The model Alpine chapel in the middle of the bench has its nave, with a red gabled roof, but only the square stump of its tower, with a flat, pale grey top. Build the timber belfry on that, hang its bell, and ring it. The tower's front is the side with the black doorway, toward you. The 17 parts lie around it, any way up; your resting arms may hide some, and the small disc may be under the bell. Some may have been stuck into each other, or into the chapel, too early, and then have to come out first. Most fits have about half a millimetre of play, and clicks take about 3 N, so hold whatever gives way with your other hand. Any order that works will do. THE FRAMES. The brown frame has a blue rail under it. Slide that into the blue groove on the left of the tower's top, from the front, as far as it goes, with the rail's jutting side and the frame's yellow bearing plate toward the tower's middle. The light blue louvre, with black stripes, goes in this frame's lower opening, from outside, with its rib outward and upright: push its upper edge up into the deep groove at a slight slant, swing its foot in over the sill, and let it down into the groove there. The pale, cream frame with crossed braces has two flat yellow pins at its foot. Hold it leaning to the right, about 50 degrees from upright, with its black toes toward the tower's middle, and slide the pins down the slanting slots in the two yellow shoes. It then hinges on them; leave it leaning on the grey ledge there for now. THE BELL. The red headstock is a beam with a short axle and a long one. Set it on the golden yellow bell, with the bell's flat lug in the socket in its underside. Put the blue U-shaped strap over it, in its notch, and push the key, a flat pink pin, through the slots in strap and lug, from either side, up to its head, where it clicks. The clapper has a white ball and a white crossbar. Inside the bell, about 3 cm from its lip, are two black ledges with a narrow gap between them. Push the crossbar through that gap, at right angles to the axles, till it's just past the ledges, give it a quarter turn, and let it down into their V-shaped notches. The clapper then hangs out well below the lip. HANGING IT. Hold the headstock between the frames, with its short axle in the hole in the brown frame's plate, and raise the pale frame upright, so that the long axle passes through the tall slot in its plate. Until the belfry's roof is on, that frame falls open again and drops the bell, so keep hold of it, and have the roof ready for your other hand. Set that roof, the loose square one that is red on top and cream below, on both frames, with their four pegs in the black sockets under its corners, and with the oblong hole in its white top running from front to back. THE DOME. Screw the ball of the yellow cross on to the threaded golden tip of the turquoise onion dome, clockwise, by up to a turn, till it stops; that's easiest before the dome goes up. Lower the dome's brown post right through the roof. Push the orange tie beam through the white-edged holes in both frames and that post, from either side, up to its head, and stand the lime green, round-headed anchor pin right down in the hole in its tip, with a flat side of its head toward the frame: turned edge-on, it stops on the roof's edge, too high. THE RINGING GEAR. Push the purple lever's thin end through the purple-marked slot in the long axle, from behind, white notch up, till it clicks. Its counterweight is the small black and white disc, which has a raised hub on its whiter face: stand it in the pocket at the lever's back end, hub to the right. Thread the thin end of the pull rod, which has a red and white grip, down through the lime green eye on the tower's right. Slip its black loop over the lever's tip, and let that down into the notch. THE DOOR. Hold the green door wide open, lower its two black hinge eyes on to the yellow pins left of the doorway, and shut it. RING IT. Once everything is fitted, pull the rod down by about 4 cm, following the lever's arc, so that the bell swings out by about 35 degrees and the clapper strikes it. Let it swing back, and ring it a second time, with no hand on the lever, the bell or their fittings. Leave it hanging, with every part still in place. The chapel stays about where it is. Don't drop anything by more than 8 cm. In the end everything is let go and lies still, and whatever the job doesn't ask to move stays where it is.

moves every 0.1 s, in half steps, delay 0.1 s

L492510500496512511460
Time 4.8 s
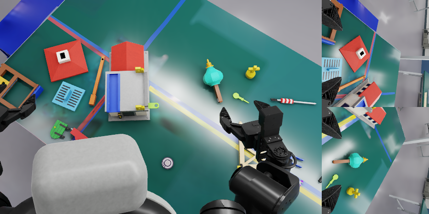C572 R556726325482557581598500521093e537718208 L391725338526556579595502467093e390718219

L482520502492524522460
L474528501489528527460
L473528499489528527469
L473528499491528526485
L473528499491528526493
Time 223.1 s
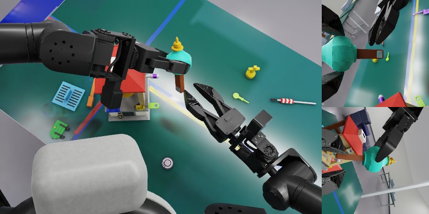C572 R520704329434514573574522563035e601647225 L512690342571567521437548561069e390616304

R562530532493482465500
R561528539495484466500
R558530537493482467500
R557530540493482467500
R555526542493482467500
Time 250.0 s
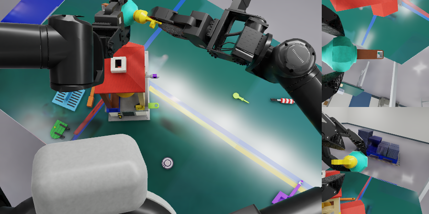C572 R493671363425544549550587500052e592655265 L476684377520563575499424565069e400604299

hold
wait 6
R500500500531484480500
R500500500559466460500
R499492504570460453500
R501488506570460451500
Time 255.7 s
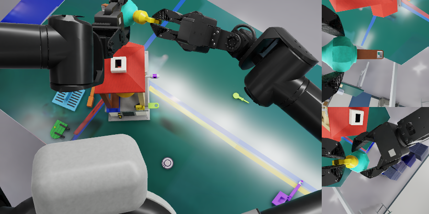C572 R492671362428546552526448581011e593651263 L476685377520563575499424565069e399604299

hold
R502502502500500500526
R502502502500500500526
R500502502500500500522
R500504500500500500509
hold
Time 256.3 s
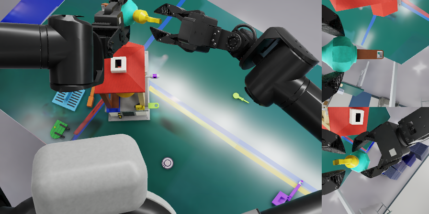C572 R493672363428545553526448581035e594651261 L476684377520563575499424565069e398604299

hold
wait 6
R518488486 L497494486490504492490
R535476472 L496488472480508482490
R553480467496502493500 L492480471479508476490
R561490467493504485500 L494482471479508478490
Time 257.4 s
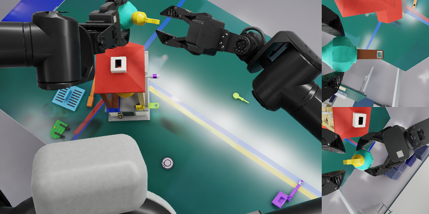C572 R501670358431549552525449582035e596649256 L475683372532570564494434575069e390605297

R548494476493502487500 L495488476485506485490
R547506482493502487500 L496486480487506484490
R556524483490504482500 L497488476484508483490
R558528484492506481500 L494488479487506484490
R554528483492504481500 L495488476487506484490
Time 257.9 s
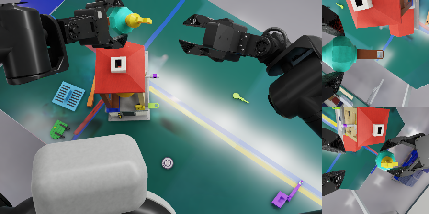C572 R514674354439561551522451585035e598646250 L474680367544572554491444583069e378608293

R558534482488504482500 L499486474484508483490
R552530485491504484500 L496486478484508483490
R555532487490506482500 L495488476484508483490
R558536484490506480500 L495490475482506483490
R554532485490504482500 L496490478484506483490
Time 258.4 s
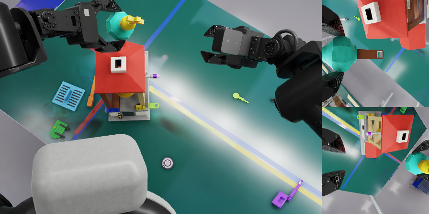C572 R528683350453575547518456588035e599645247 L474677360558572539490459590069e369612290

R554532485491504484500 L498490478484506483490
R558534486488504482500 L494490479482506483490
R556532487488506482500 L496488478482506483490
R555532489491506484500 L494488481484506483490
R553530487491504484500 L496490480484506483490
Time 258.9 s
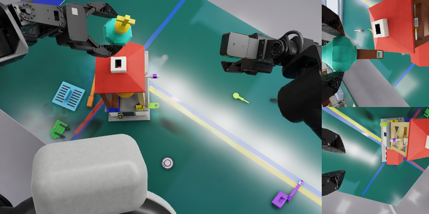C572 R544692346470586540515462591035e599646245 L473674353571566523491475597069e362618287

R546528487491504485500 L494492483487506486490
R533522491494504489500 L498494488490504490490
R517510494497502495500 L496490482487504486490
R504504497 L497488476482506483490
L494490481485506485490
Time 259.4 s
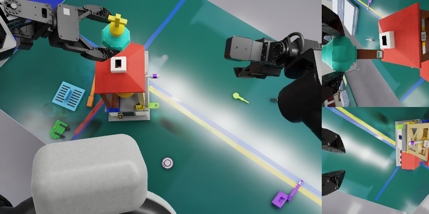C572 R550696345476589538514465592036e599646244 L473671348579560511494489599069e358622286

L496496491492502491490
L496502493493502493490
L498506488492504491490
L498508490492504491490
L496510491492502491490
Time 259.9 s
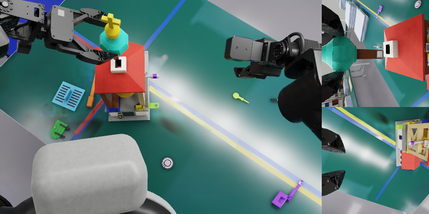C572 R550696345476589538514465592036e599646244 L472671345584554505497495600069e356625285

L498508490490502492490
L496510489491502494490
L496508493495502495490
L497506496
L500504498
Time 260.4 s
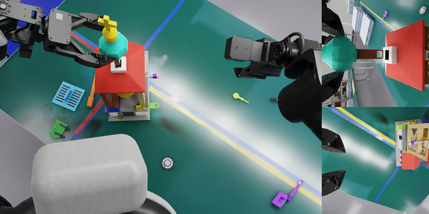C572 R550696345476589538514465592035e599646244 L472672344586551502498500600069e355627285

hold
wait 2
L498504502
L497504505498498498490
L497508505
L498510502
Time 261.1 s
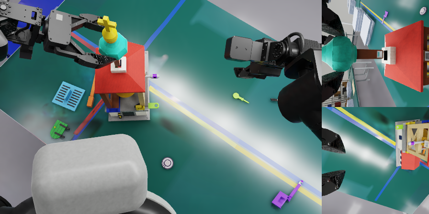C572 R550696345476589538514465592035e599646244 L472673344586550502498501600069e355628285

L498512502
L500512500
L500512500
L500512500
L500512500
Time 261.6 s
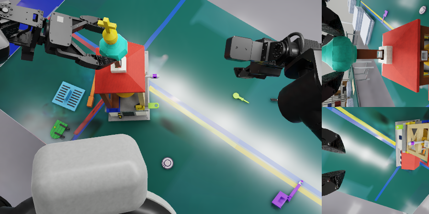C572 R550696345476589538514465592036e599646244 L472676345586550502497501600069e355629285

L500512500
L500512498
L500512498
L500512498
L500514500
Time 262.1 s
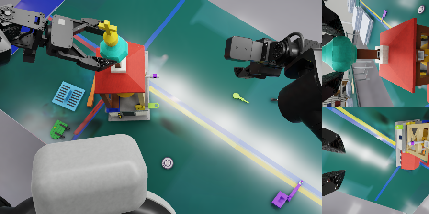C572 R550696345476589538514465592035e599646244 L472678344586550502497501600069e355630285

L500514500
L500514500
L500512500
L500512498
L500512498
